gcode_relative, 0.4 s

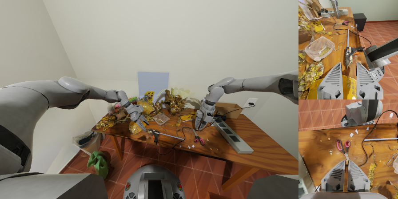R 361 -363 68, -2 7 -100, 37 93 5, 10. L 386 66 59, -17 -58 -80, -96 28 0, 59. Base. Camera -121 26 623, 87 2 -50, 1 -100 -1

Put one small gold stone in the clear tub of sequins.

T1 G91 G1 X31.0 Y59.4 Z9.3 A8.4 B4.5 C-20.9 S5.6
T2 G91 G1 X0.0 Y0.0 Z0.0 A0.0 B0.0 C0.0 S60.1
